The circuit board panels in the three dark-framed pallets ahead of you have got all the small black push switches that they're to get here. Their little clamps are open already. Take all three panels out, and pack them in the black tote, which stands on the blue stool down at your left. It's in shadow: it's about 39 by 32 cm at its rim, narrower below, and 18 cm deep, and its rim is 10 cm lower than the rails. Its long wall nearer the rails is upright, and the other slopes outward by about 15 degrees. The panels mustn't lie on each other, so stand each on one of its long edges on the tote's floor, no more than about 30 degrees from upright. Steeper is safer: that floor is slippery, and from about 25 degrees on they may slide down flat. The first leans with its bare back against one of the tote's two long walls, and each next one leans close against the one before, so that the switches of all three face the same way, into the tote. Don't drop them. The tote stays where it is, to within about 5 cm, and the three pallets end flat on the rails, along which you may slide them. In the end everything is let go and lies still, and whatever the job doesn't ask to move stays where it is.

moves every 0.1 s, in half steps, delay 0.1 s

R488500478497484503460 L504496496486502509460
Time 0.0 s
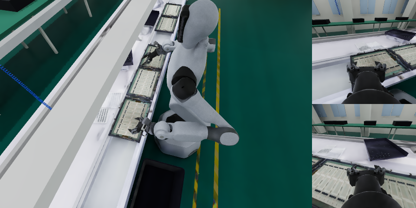C558 R466742523419559499499501600090e616695522 L459740358429558540548498588090e603690322

R476498454493468505460 L509490490473506518460
R470502449493464505460e460444574 L515486495471508520460e531440498
R469502448493464505464e450444576 L515488495471508520476e527436494
R471506439493464502476 L515490498471508520487
R470504438493466502487 L516490501471508520495
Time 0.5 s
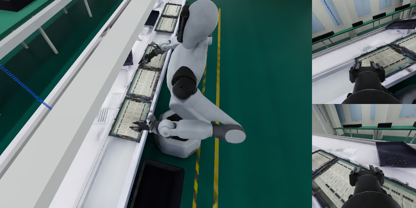C558 R459742509422554469468507594028e608687534 L461737354420553529549530581039e607680322

R480502460496478502500 L511492502484506512500
R480502463494480500500 L510494501485504511500e505460486
R476502443493474499500e438494533 L507490495478506515500e505454483
R475500450496476499500e443500527 L510494504482506511500
R478500450497478500500 L509494502484504512500
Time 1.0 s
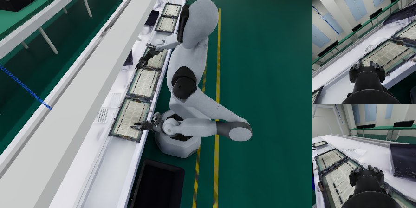C558 R453741495431552450448511584026e594686542 L463736352415548523548550572038e611671322

R474502442496476499500 L508490500481506515500e504468493
R473500438494476497500 L510494498481506512500e498464485
R471498439497478497500 L511500497481506512500
R473500435498478496500 L510500495479504514500
R475498435498480496500 L512504489479502511500
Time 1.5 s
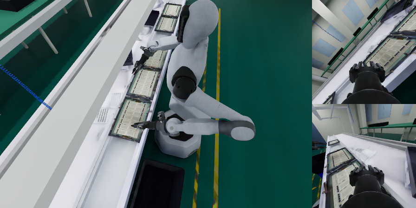C558 R448742479444552435431515571026e579694542 L464732352410539519542569558038e611665321

R474498436497480494500e430524496 L511502491481504512500e495476485
R475498432497480494500e425518497 L511502488481504512500e492476479
R476500438500482494500 L512508492479504511500
R478502435500484494500 L511504491479504511500
R477500433501484493500 L511502491481504512500e497490492
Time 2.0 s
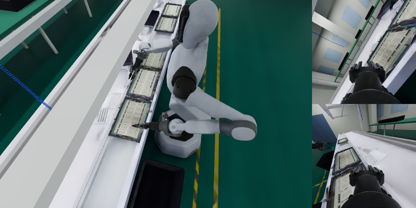C558 R443742462458553426422520559026e561701540 L465731350406530516535584543038e611662320

R480500433500484492500e426506490 L511502488479504514500e494488486
R480500433500484494500e424498491 L512508492479504511500
R482506433503484494500 L512506489479504511500
R484506431505484494500 L509502490479504511500
R485504433506486497500 L511504488478504512500
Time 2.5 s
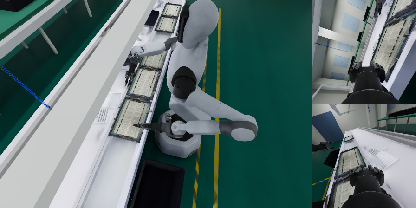C558 R438742444472556422415524547026e543703536 L467729349404521516524594525038e611661319

R487506431506486497500e430488482 L511502488479504514500e492500488
R489508431507486495500e430480485 L509504487481502512500e489500485
R488510435510486498500 L511504491478504512500
R492510431511486499500 L511504491478504512500
R495512434511486499500 L509504490479504511500
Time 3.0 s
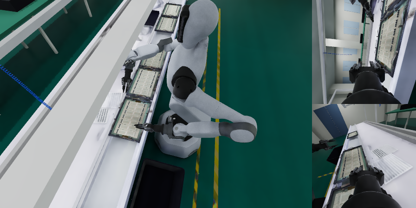C558 R436744427483562423411523538026e526701530 L468727347402511517512599506038e610662318

R497512432511486502500e435472479 L509502490479504514500
R498518434516488503500e429452487 L509500487478504515500
R502518435516488503500 L509504487479504511500e492504490
R506518433519488506500 L509502487479504511500e491502489
R507522439520488507500 L509500490479504514500
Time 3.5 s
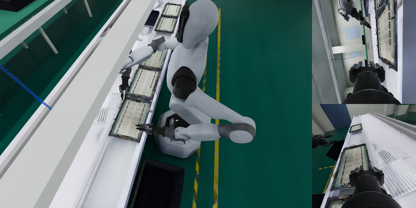C558 R436748409489570430407517532026e511693524 L470725346402501520499599487038e610664318

R510520444519488509500 L508502488481502512500
R508514464512492505500 L507504490486502506500
R509512473512494505500e464458483 L505504491489502506500
R506512473512496505500e462452482 L505502491489502506500
R509510473510494507500 L505502491489502506500
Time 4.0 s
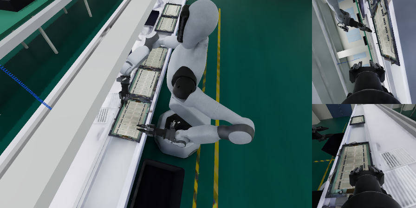C558 R438751399489578438404508527026e499682519 L472724344403496522490596475038e609665317

R507508480509496505500 L504502493490500505500
R506508484507496504500e477468484 L504504493493500505500
R505504486506496503500 L504502496494500503500e494498492
R502506489506498503500 L503504494496500502500e494496489
R504506490506498503500e481468488 L503504497496502502500
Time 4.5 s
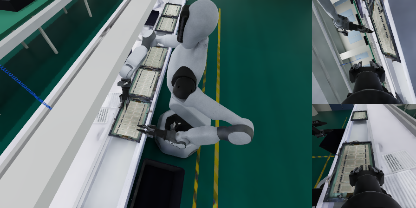C558 R439753394488581442403503524026e492675515 L472723344403492524485594470038e609666317

R504504490504498504500e480458487 L504506496
R500504492506498505500 L504506496494500500500
R503504494 L503504497
R503500497e494486495 L501504496
Re496486499 L503504494
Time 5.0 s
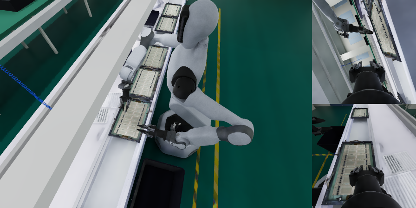C558 R440754393487582444403501524026e490671513 L472723344403492524484593468038e608666316

L501504496
L503504497
hold
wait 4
R497514506
R495524512
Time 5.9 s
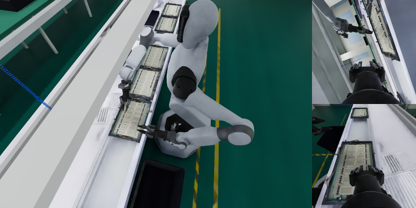C558 R439754392487582444403500523026e489669512 L473724343403493524485593467038e608665316

R494530516e494480497
R497526516e490470496
R491520516
R493518510
R496516504
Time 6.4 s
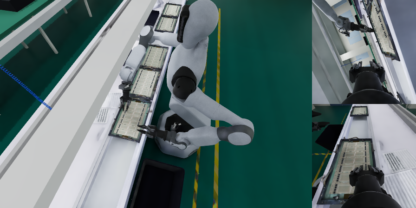C558 R438759395487582444403500523026e488666512 L473724343403493524485593467038e608665316

R499518504e491478489
R499520504e489474488
R495514509
R495506506
R497506506
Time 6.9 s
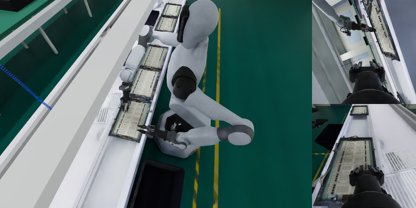C558 R439762395487582444403501523025e487663510 L473724343403493524485593467038e608665316

R497506506
R497506506
R497506506
R497506506
R497506506
R497506506
R500506506
R500504506
R500504506
R500504506
R502504504
R502504504
R502504504
R502504504
R502508504
R500510506
R500510506501502499475
R502510504501502499475e497494497
R507508501501500499484e497494497
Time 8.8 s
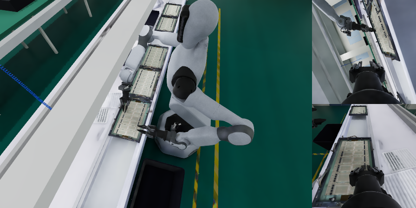C558 R437762395486582444403500524007e487663510 L473724343403493524485593467038e608665316

R507506501501498499494
R507506501501498499494
R507508501501498499494
R507486501500500500494
R508466500
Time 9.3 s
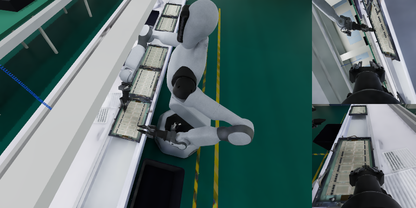C558 R437762395486582444403500524007e487662511 L473724343403493524485593467038e608665316

R510430492494506500494
R506398476486512504494
R508392464481520507494e519468533
R516400458476526508494e519478530
R522418458475526510494
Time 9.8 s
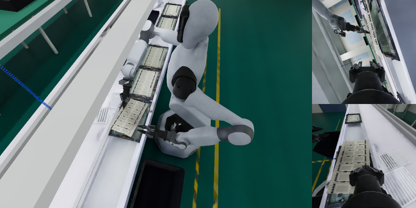C558 R438745394474577441409500540007e490659517 L473724343403493524485593467038e608665316

R523430459475526507494
R525442455475528507494e511526512
R522444455474528508494e507530504
R526454456475526507494
R526458459473528506494
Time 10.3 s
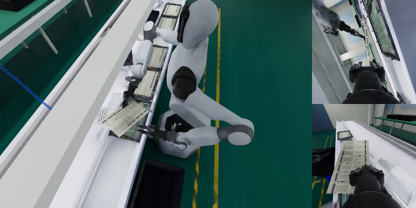C558 R440734387450561439425504566007e494664520 L473724343403493524485593467038e608665316

R518466468483516504494
R517478478492502500494
R502480489
R501482490
R501480490
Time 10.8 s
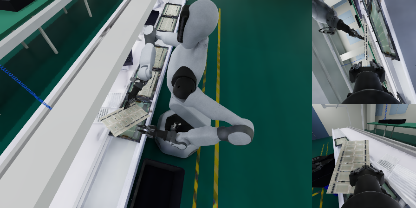C558 R443732385447559439428507569007e494669519 L473724343403493524485593467038e608665316

R498480490
R498486493
R500492497
R500496497
R500496497
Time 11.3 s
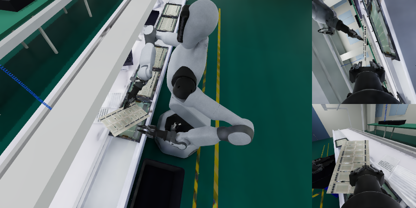C558 R443730384447557438428507569007e494670519 L473724343403493524485593467038e608665316

hold
hold
hold
hold
L483500509502504504483
L471500517505506507483
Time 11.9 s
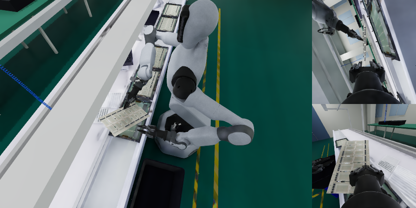C558 R443730384447557438428507568007e494669519 L471724344404491525483593468029e607668315

L468500520505508507488
L475502518503506506500
L485500511
L488500511
L488502511501502501500
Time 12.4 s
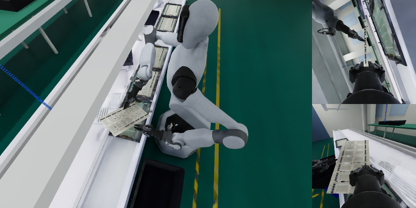C558 R443730383447557438427507568007e494669519 L467724346405488528479593470022e604673314

L488498513
L489500512
L489502512
L489498512
L492496509
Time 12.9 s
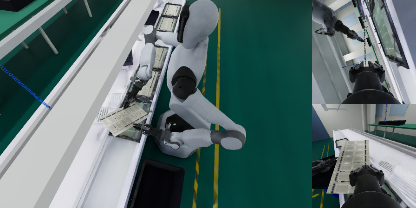C558 R443730383447557438427507568007e494669519 L464725349405487528479593471022e603676313

L495496506501502501477
L496494507501502501477
L497496506501500501486
L499498504
L499498504
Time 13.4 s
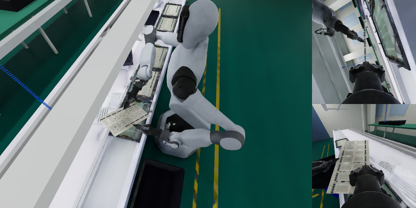C558 R443730383447557438428507568007e494669519 L464724349405487528478593471001e603677313

L500496503
L499496501
L499498501
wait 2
R501502501500500500517
R501502501500500500517
R503502500500498500515
R501502501500500500505
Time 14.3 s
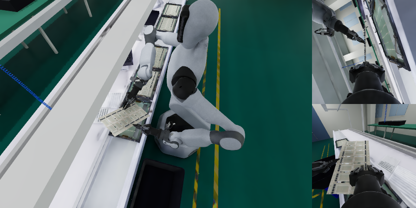C558 R443729383447557437427508568023e494669519 L464725349405487528478593472002e603677313

R499504504
R500504503
hold
R505482507
R511462512
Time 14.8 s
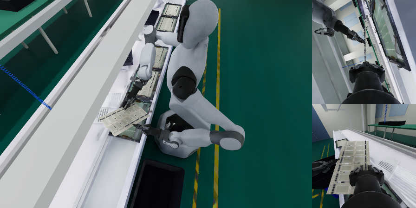C558 R443730384447557437428508569023e495668521 L464724349405487528478593472001e603677313

R506466532503496500500 L506500470504496498499
R504488552506492500500 L513502441507492498499
R498502544506494500500e530490538 L513508447506492497499
R502504537504494501500e527494530 L516514444506492497499
R503502538503494500500 L518510433508492497499
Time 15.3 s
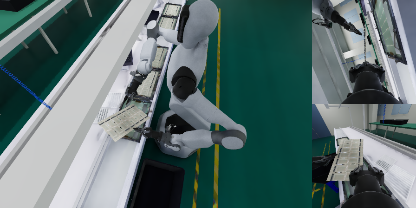C558 R444726393450559436424506565023e501664528 L465723341404484524479595476001e604674314

R501506547506494500500 L519516423508490494499
R502504545506494500500 L520514424505488494499
R502504548506494500500 L523512424507488495499
R501504547506494500500 L522514425507488495499
R499506545507494498500 L522514425508488494499
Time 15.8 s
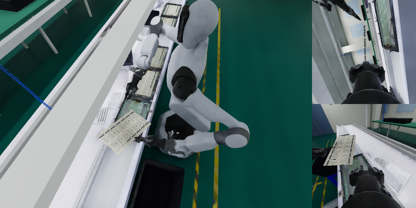C558 R445728406455563437420504560023e509659536 L470724321402486513484597483001e606670315

R501506547507492498500 L524514425508490494499
R498506547506494500500 L526512426505490494499
R498508550506496500500 L527514425505488494499
R501508550506494500500e526468518 L529514423507488495499
R497506548506494500500e523466516 L529514426505488494499
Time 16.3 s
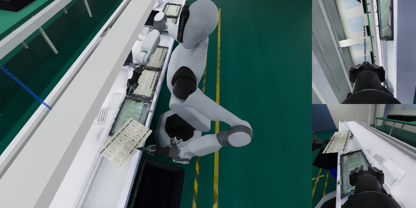C558 R447730415460566436417503556023e516655541 L475726306401488505487599489001e608667316

R495506550506494500500 L530514428505488491499
R498506550507494498500 L533514427507488493499
R498508550507496498500 L535516429505490494499
R497506548506494500500 L537516429504488493499
R500508551507494498500 L540518426504488490499
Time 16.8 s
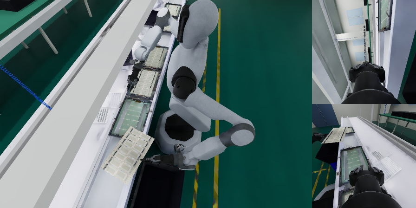C558 R448731427465569437413501550023e522649545 L482728290400492495493600494001e609663316

R497506548507496498500 L540516431504488490499
R500506548506494500500 L545518433502488491499
R500508551506494500500e520474507 L548518435502488491499
R498508550507496498500e516474506 L548518435501490490499e498476496
R500508548507494498500 L552520439499490489499e500472497
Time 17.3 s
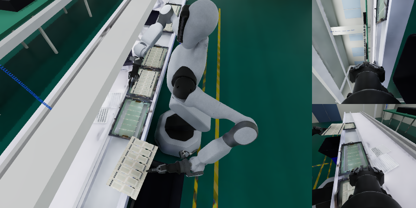C558 R449733438469573439411500545023e528646548 L491731275401499486499600497001e610659317

R501510550507494498500 L558522442499490486499
R500508548506494500500 L558522447499490486499
R501506547506494500500 L564524450496490483499
R504510549507494498500 L567526453495490482499
R504510547507494498500 L567526453495490482499
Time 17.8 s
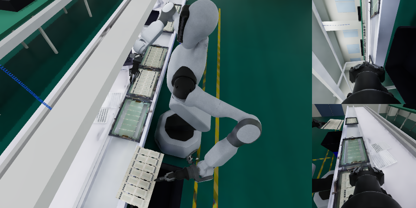C558 R451736449475577441408500539023e532643549 L504736264403510479511599496001e610652317

R506512554510492498500 L564530453493488472499
R509514562511490497500 L564534453491488465499
R509520568511490497500 L549526466490492464499
R510524566511490497500 L532522480491494462499
R512528565510492495500 L516518488491496462499
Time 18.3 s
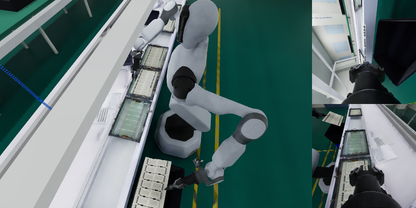C558 R455741464483583446405500530023e535641550 L518744255412536469540591491001e611642319

R512530562508492497500 L508516494492498464499e501456511
R505518539504496498500 L500508500496500480499e511488521
R502520531504498498500 L494500500495500485499
R504524531504496498500 L497510500495500479499
R507528534504496498500e504516504 L493508505496500478499e505488512
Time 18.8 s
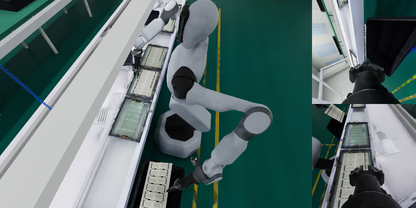C558 R457747474487585450403501525023e537641551 L519747253423553466560579486001e611634320

R504518520e504514504 L496504504498500487499e518510525
R499514513 L493498502497500492499
R498514511 L494502500497500489499
R499518513503500500500 L494502503497500489499e509506514
R501516511 L494502503498500490499e517516520
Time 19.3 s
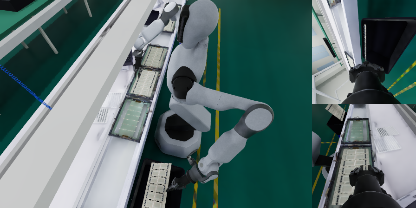C558 R458752478488586451403501524023e537643551 L518749254430562464570570484001e611633322

R500512508 L494500503498500493499
R500512508 L493498502498500493499
R499512510 L499502501498500493499
R501514511 L496502502498500493499e511516512
R500510508 Le515524519
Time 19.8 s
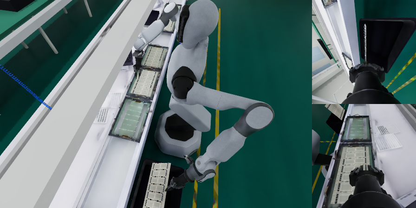C558 R459755480489586451403501524023e537644551 L518750254434566463574565484001e613635324

R499506504 L494496500
R497502503
hold
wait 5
R499508499 L496500486
R499514499 L494500471
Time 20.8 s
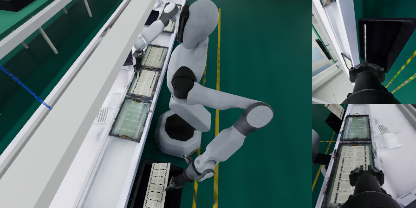C558 R459756480488587451403500524023e537644551 L516749254434566464574565484001e614638325

R500516500 L515526468496500486499
R499514501 L541552472493500472499e495518488
R499510501 L542552484493500475499e501522496
R500510500 L535548483495498479499
R499510499 L543560482493498472499
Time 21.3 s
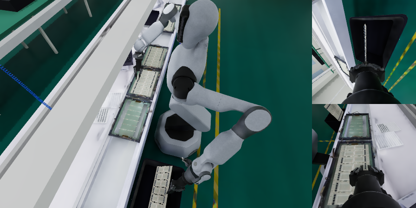C558 R458759480488587451403501524023e536645551 L521758250446574461584551481001e612641321

R499510499 L539556484493500475499
R500508500 L536558487495500476499e494532486
R500506500 L542564484494498473499e495540485
R500506500 L537564485495498476499
R499506499 L530556487496500480499
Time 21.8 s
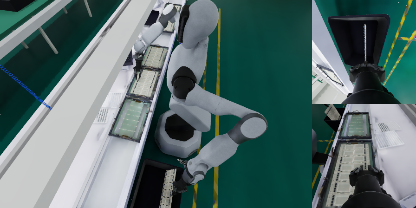C558 R458761480488587451403501524023e535646551 L529773248463582457593530478001e610646316

R500506500 L526550489498500485499
R500504500 L522542488495498488499e492530488
R500504500 L521534489497498489499e494528492
L517528491498498493499
L514516491
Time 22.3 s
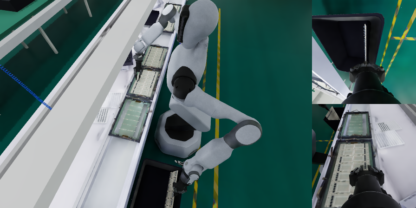C558 R458762480488587451403501524023e534646550 L533782247471585456595521477001e607652312

L514516491498498496499
R499502499 L512516489
L511516491498500496499
L511516491
R500504500 L511516491498498496499
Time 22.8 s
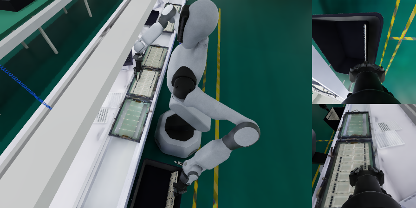C558 R458762480488587451403501524023e534647550 L533785247472585456595519477001e606654311

L514516491
L511510491498500496499
R501504501 L511506491
R501504501 L508504491
R501504501 L511504491
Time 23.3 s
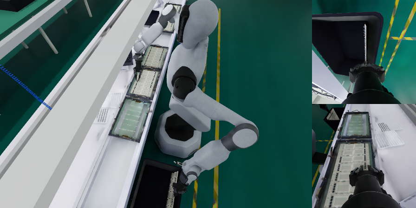C558 R458762480488586451403500524023e534647550 L534787247474585455596518477001e605655311

R501504501 L511502491
R501504501 L507502495
R501504501 L503500497
R501504501
R501504501
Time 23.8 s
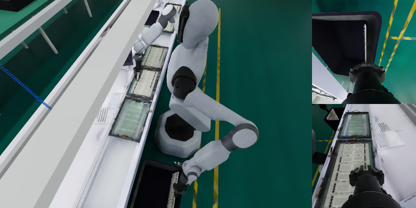C558 R458762480488586451403500524023e534647550 L535787246474585455596517477001e605655310

R501504501
R501504501
R501504501
R501504501
R501504501
R501504501501500499477 L500500500500500500514
R503504503501500499477 L500500500500500500510
R506502500500500497485 L500500500500500500507
R504502501499500499494
R504502501500500500494
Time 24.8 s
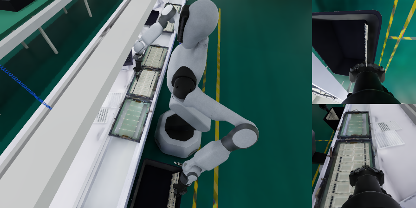C558 R458762480489587451403501524007e533647550 L535787246474585455596517477010e605655311

R503502500500500500494
R503492500 L501480501
R503482500 L501458501
R501468499 L489448506504500517527
R493456496 L479454511509502535527
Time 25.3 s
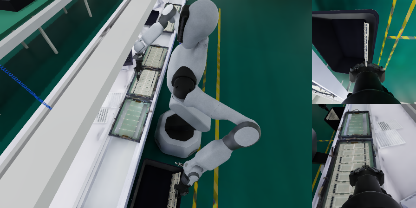C558 R459761481490587452403502524007e535646551 L534781245471584455595521477017e607652313

R490446491497500503494 L489458509511500539520
R488438486496502504494 L497460500509498538506
R486432482495504506494 L493458502508500536500
R488430481492504506494 L492458503509500538500
R486430474490506508494e537504509 L485458505511500539500
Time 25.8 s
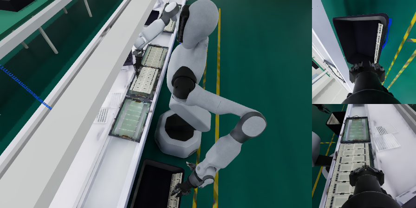C558 R459749479487586450404501527007e540643552 L530770248442572464581555479036e614650323

R486432471489508509494e537510509 L485458505510500536500e503502508
R487438461483510509494 L478456510510502536500e499498499
R485446460483512509494 L478460515510504536500
R485456460485512511494 L474458517510506536500
R488462457485512511494 L467456519512506538500e495514490
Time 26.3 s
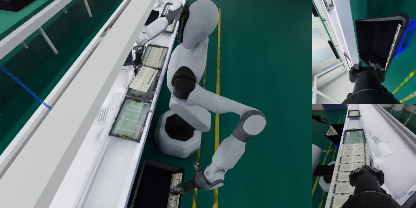C558 R456736472476578443407499537007e548645554 L523758251419551472557581483036e615653325

R489470458483512509494 L460454520512506535500e489508482
R488474460483512509494 L458458529512508532500
R492482474489508506494 L470472521507506522500
R492484474489506506494 L466474523505506518500
R486482471489508509494 L456466531507510522500e488504478
